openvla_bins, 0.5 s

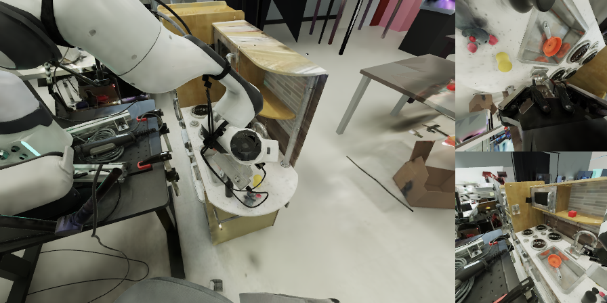R 87 7 775, 14 6 99, -67 -73 14, 40. Camera 662, 0 -70 -71

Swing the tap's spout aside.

146 124 116 142 149 134 117
